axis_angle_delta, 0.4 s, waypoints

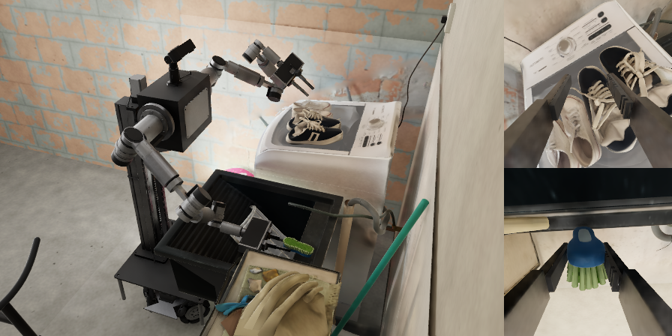R 586 -287 38, 100 0 -5, 0 100 5, 33. L 473 378 368, 79 1 -62, -28 -89 -37, 40. Camera 870 -1474 1223, -28 78 -56, 94 34 0

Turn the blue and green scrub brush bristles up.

right position: 0.0 0.1 0.1; rotation: -0.98 -0.19 -0.01 2.6; gripper: 1.5
left position: 0.0 0.0 0.0; rotation: 0.50 0.82 -0.27 0.1; gripper: 4.0
